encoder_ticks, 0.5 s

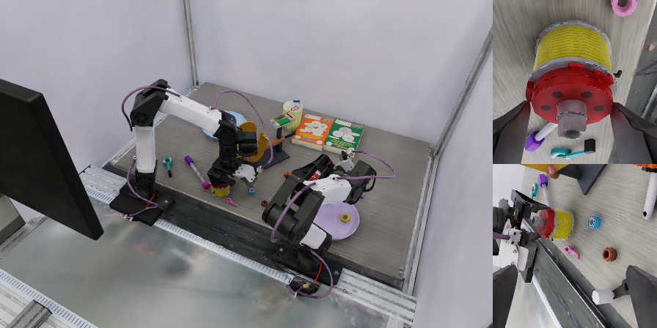R joints -19 54 26 -28 -70 8, 197 -200 155, 48 83 -29, 28 -46 -84, 86. L joints -60 99 67 -59 -1 32, 152 84 69, 1 1 -100, -100 4 -1, 60. Camera -623 -412 1006, 65 33 -69, 45 -89 0
1828,2668,2349,1730,1249,2136,86,1365,3171,2812,1376,2036,2414,60

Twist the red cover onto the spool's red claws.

1828,2668,2349,1730,1249,2136,87,1335,3170,2740,1409,2084,2694,18
